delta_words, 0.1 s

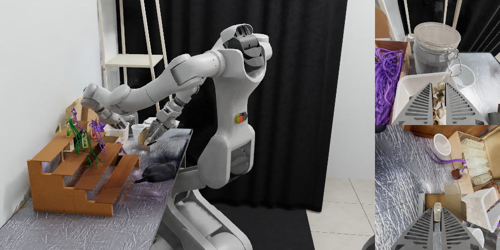R -187 788 1953, -59 80 5, -73 -56 39, 15. L -337 769 2066, 30 69 66, 95 -16 -27, 29. Base. Camera 831, 0 34 94, 100 0 0

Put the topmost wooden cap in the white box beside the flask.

R left 1 down 2 close 7 L down 2 away 2 open 1 B500500500
